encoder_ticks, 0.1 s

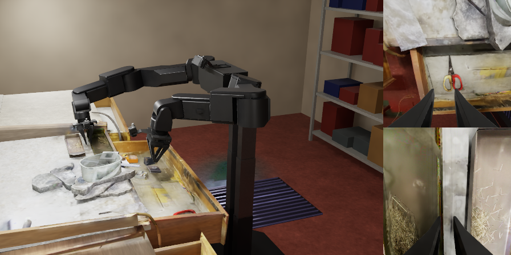R joints -80 26 90 -42 -72 73 62, 666 -198 22, -7 21 -98, 100 0 -8, 17. L joints 107 -67 -108 117 100 44 -71, 508 331 140, 20 -1 -98, -8 -100 0, 27. Torso joints 42. Base. Camera 873 1632 739, -34 -88 -34, -93 36 0
1132,2347,3067,1566,1224,2881,2750,17,3261,1288,817,3381,3180,2549,1237,27,42,0,0,2048

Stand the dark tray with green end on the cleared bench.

1132,2347,3067,1566,1224,2881,2749,18,3261,1288,817,3381,3180,2549,1237,28,42,0,0,2048
